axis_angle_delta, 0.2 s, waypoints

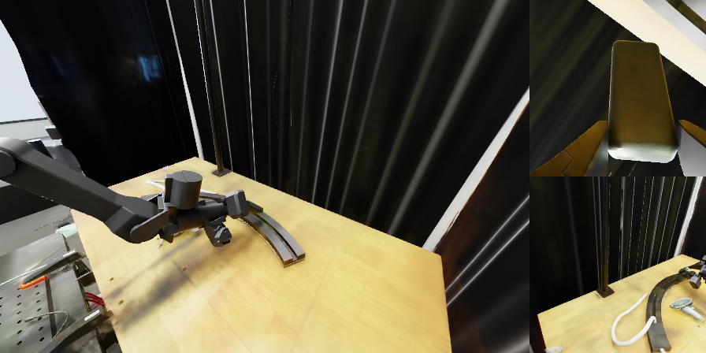R 578 -151 109, 94 -9 -34, -13 81 -57, 29. Camera 325 -460 421, 66 57 -49, 65 -76 -2

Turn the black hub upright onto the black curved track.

position: 2.4 -0.2 -0.1; rotation: 0.95 -0.16 -0.27 25.0; gripper: 2.5
